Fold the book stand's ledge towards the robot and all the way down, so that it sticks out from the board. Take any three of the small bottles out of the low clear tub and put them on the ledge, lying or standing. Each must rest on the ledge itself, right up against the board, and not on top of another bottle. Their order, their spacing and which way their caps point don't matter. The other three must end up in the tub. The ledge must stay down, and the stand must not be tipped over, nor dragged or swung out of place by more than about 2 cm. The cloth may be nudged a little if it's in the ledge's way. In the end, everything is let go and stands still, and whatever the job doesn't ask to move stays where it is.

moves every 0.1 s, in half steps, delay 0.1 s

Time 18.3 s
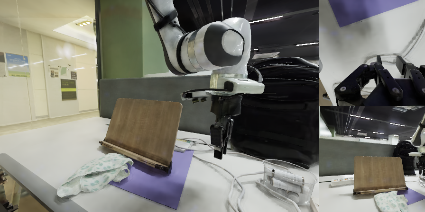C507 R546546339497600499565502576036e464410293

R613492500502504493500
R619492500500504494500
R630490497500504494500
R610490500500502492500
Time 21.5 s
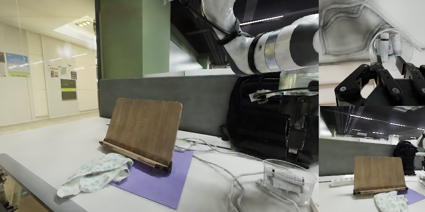C507 R592545336500600500569500573036e486438296

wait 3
R494524503
R491544505
R488558508
R491554508
R496548510
R498540507
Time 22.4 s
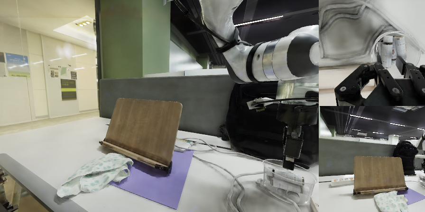C507 R591552336499600499568502573036e487441297

R501532504
R501528504
R504526504
R504520504
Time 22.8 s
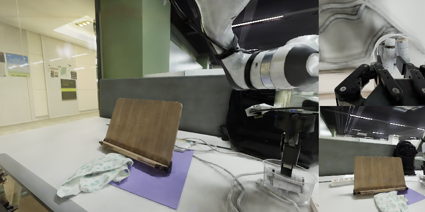C507 R590556336498600499568502573036e488443297

R504520504
R504520504
R506522506
R506518506
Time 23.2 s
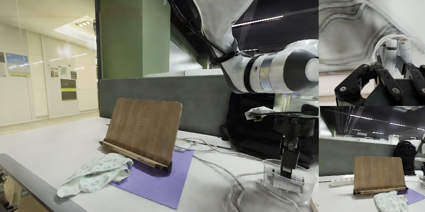C507 R590559336498600499568502573036e488444297

R506514506
R506508506
R506506506
R506506506
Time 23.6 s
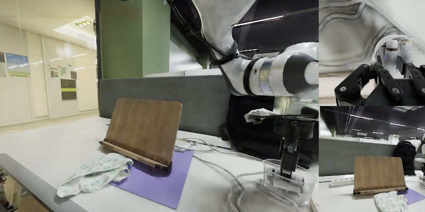C507 R590560336499600499568502573036e489445297

R506506506
R504506504
R501504504
hold
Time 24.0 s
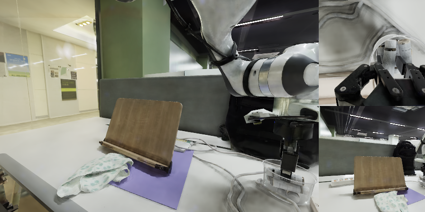C507 R591561337500600500569500573036e489445298

hold
hold
hold
hold
R499498499500500500464
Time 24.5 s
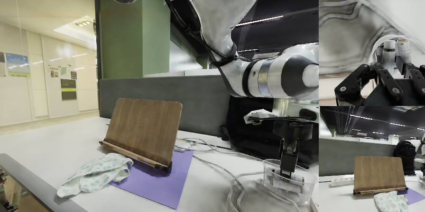C507 R591561337500600500569500572036e489445298

R499498499500500500464
R497498500500500500466
R497498500500500500477
R497498500500500500478
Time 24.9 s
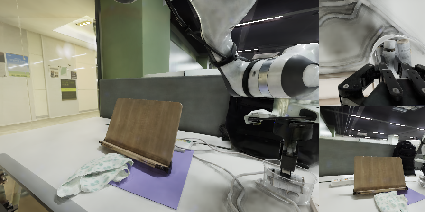C507 R591561337500600500569500572022e489445298

R497498500500500500478
R497498500500500500478
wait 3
R496498498
R499470499
R500442500
R508406503
R511378506
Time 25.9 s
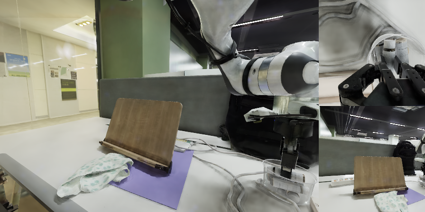C507 R592558337502600501569498572022e488444298

R506402503
R501438501
R499474499
R499498499497500506490
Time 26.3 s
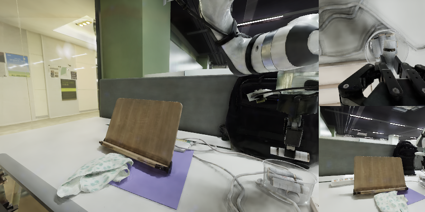C507 R593544338503600501569498572022e486438297

R497504497497500506490
hold
R504502502
R508500503
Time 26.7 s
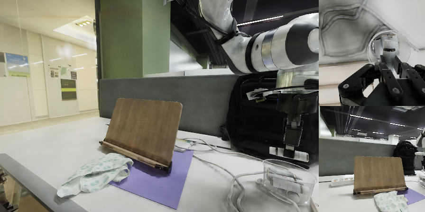C507 R592544338501600500569500572022e486438297

R510500504
R508502503
R507502502
R503502500
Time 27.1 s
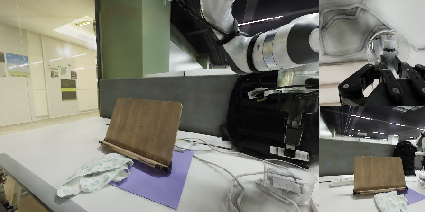C507 R593544338500600500569500572022e486439298

hold
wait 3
R469498502501498499490
R438500504
R409500506503496497490
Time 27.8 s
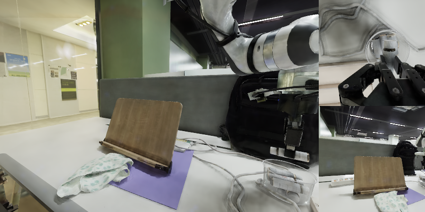C507 R592545339500600500569500572022e486439298

R419494502
R407488498
R398484495504498496490
R387486494506496494490
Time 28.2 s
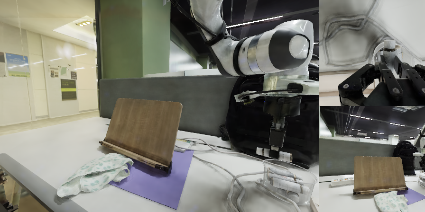C507 R584546341500600500568500573022e482432299

R407486492504496496490
R400486493504496496490
R395486495504496496490
R384488497504496493490
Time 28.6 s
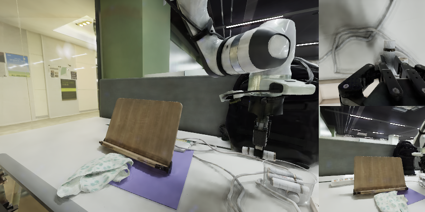C507 R573546342500600502567498574022e476424298

R404488498504496493490
R398486498504496493490
R394486499506496494490
R384488497506496494490
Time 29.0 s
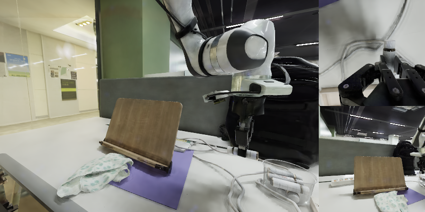C507 R561546343502600503566497575022e470417298

R405486496506496494490
R401486500506496494490
R397486502506496494490
R385488504504496493490
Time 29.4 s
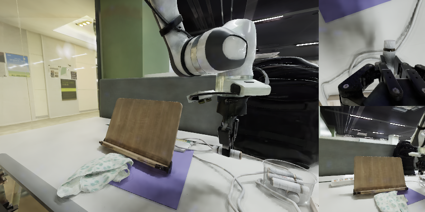C507 R550546343502600504565496576022e464412297

R407488503504496493490
R402488505504496493490
R399488507507494493490
R389490509507494493490
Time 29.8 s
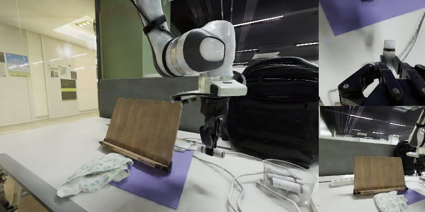C507 R539547345503600505564494577022e458407296

R409488503506496494490
R406488506504496493490
R404488512506494492490
R392490517506494492490
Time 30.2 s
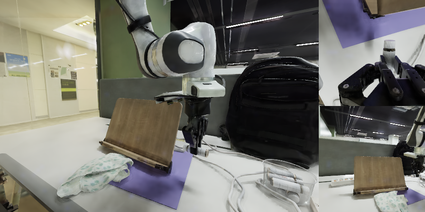C507 R528547348504600506563493578022e453404296

R411490511507494493490
R409492515507494493490
R409492518507494493490
R402496525506494492490
